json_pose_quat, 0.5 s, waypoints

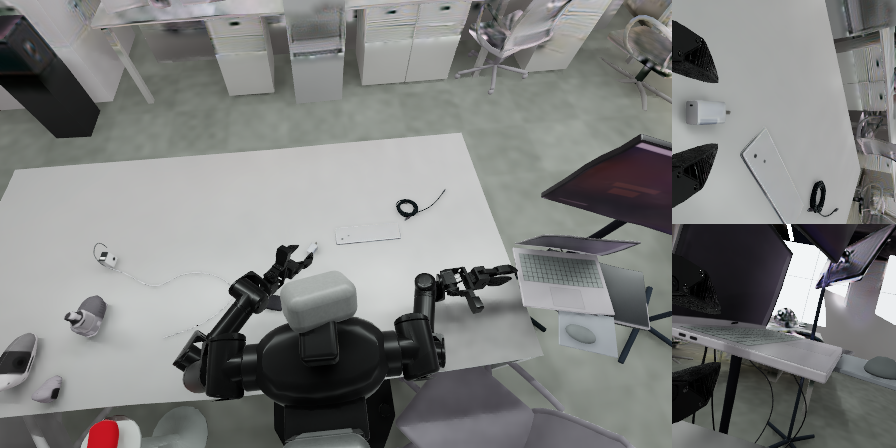R 279 -723 180, 4 -99 -9, -21 8 -97, 49. L 493 61 108, 71 -49 -50, -57 -82 0, 62. Camera -107 -37 1415, 48 -3 -88, -9 -100 -2
{"right": {"position": [0.279, -0.723, 0.180], "rotation": [0.057, 0.094, -0.733, 0.671], "gripper": 0.049}, "left": {"position": [0.493, 0.061, 0.108], "rotation": [0.149, 0.825, -0.260, 0.478], "gripper": 0.062}}

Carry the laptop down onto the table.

{"right": {"position": [0.258, -0.719, 0.155], "rotation": [-0.021, 0.015, -0.707, 0.707], "gripper": 0.050}, "left": {"rotation": [0.148, 0.826, -0.261, 0.478]}}
